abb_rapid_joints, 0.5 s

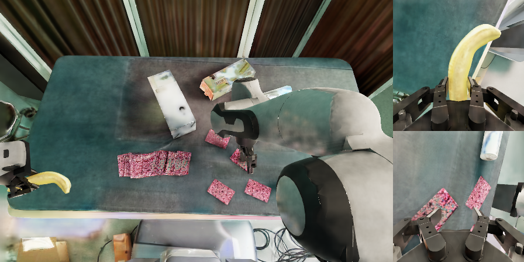R joints 2 31 5 -117 -7 113 45, 428 -211 30, -57 -13 -81, -80 -16 58, 60. L joints 14 -11 21 -153 7 142 54, 340 481 162, -1 0 -100, -94 -35 1, 35. Camera 190 -27 856, 41 1 -91, 0 -100 0
T_ROB_R: MoveAbsJ [1.8,31.0,5.2,-117.4,-6.5,112.7,44.9], vmax, fine, tool0;
T_ROB_R: g_MoveTo 60.1;
T_ROB_L: MoveAbsJ [13.8,-11.1,21.2,-152.6,7.0,141.9,53.5], vmax, fine, tool0;
T_ROB_L: g_MoveTo 34.9;

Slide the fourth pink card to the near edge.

T_ROB_R: MoveAbsJ [3.0,33.1,6.9,-104.1,0.0,103.3,51.9], vmax, fine, tool0;
T_ROB_R: g_MoveTo 60.3;
T_ROB_L: g_MoveTo 34.8;
